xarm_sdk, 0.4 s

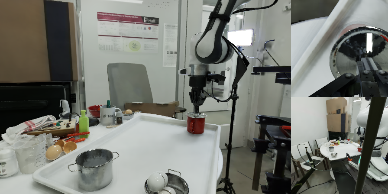R 424 -305 108, -1 -1 -100, -56 83 0, 2. Camera 330 511 309, 39 -90 -17, -92 -40 0
arm.set_servo_cartesian([424.1, -305.4, 107.8, -179.9, -0.6, -145.7])
arm.set_gripper_position(20)

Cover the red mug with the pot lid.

arm.set_servo_cartesian([422.1, -305.2, 105.8, -180.3, 0.0, -145.3])
arm.set_gripper_position(252)
